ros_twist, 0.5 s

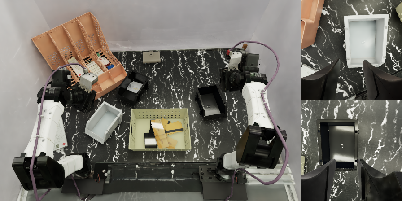R 353 -327 189, 62 16 -77, 20 -98 -4, 41. L 250 285 188, 49 -29 -82, -51 -86 0, 41. Camera -196 -34 984, 51 5 -86, 3 -100 -4

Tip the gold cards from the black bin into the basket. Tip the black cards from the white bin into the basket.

right_twist: {linear: {x: 0.000, y: -0.001, z: -0.001}, angular: {x: 0.00, y: 0.00, z: 0.00}}
right_gripper: {position: 0.041}
left_twist: {linear: {x: 0.000, y: 0.000, z: 0.000}, angular: {x: 0.00, y: 0.00, z: 0.00}}
left_gripper: {position: 0.041}
